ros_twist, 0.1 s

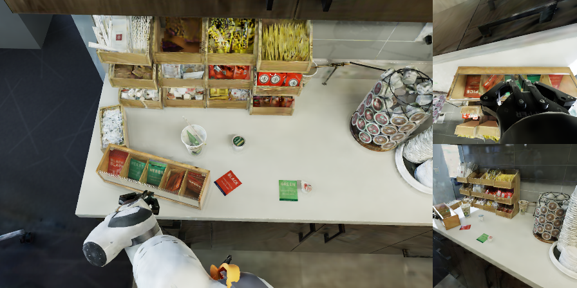R 447 372 50, 67 -12 -73, 18 98 1, 19. Camera 126 120 1112, 45 4 -89, 10 -100 1

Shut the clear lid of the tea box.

twist: {linear: {x: -0.018, y: -0.020, z: 0.003}, angular: {x: 0.00, y: 0.00, z: -0.02}}
gripper: {position: 0.000}
